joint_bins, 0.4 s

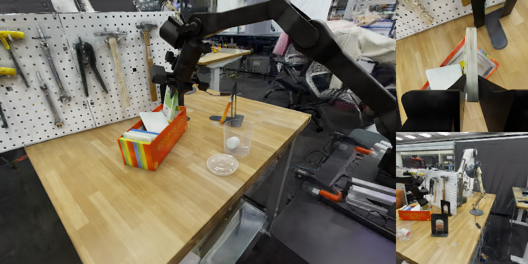R joints 17 143 134 -50 0 37, 577 172 156, 49 14 -86, -27 -92 -30, 9. Camera 39 521 382, 66 -55 -50, -66 -75 -4

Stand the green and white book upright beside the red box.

138 100 126 96 156 130 0
